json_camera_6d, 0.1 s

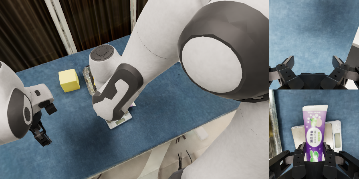R -89 68 847, 0 52 85, 38 79 -48, 37. L -311 144 693, 0 57 82, 60 66 -46, 85. Camera 802, 0 -52 -85
{"right": {"position": [-0.089, 0.068, 0.847], "rotation": [0.924, -0.327, 0.197, 0.382, 0.787, -0.485], "gripper": 0.037}, "left": {"position": [-0.311, 0.144, 0.693], "rotation": [0.803, -0.492, 0.335, 0.595, 0.660, -0.458], "gripper": 0.085}}

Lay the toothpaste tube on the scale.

{"right": {"position": [-0.091, 0.070, 0.851], "rotation": [0.924, -0.327, 0.197, 0.382, 0.787, -0.484], "gripper": 0.068}, "left": {"position": [-0.311, 0.144, 0.693], "rotation": [0.803, -0.492, 0.336, 0.596, 0.660, -0.457], "gripper": 0.085}}
